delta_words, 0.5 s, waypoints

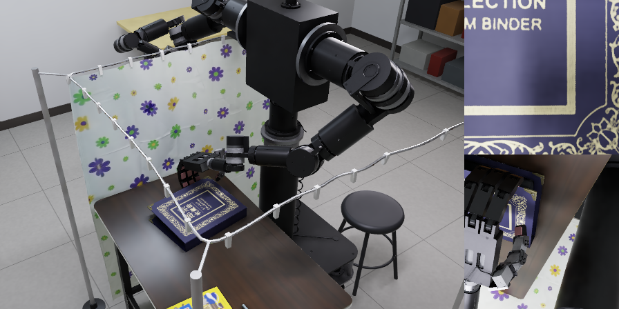R -249 1035 2069, 0 100 3, 97 1 -25, 117, tips -37 85 167, 68 210 227, 66 238 202, 64 257 169. L -96 1284 1678, 37 54 76, 83 -56 -1, 92, tips -29 -95 161, 7 -193 196, 0 -216 171, 1 -234 140. Camera 1386, 0 56 83, 100 0 0

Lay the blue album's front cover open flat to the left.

Rt500500500i500500500m500500500r500500500 L right 3 up 8 near 3 tipaway 0 close 21t503498498i479522484m478523484r480523486
